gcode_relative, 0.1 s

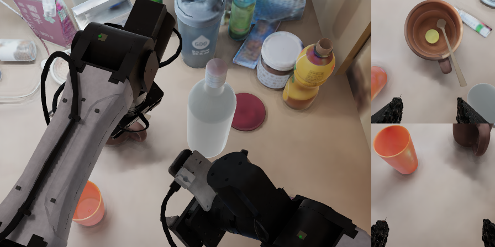R 214 15 151, 38 59 -71, 74 -65 -15, 87. L 362 98 193, 21 16 -96, 58 -81 -1, 49. Camera 60 30 828, 39 -5 -92, -12 -99 0

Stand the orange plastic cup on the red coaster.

T1 G91 G1 X-4.8 Y22.8 Z-5.5 A0.8 B-2.7 C1.9 S93.5
T2 G91 G1 X0.0 Y0.0 Z0.0 A0.0 B0.0 C0.0 S50.1
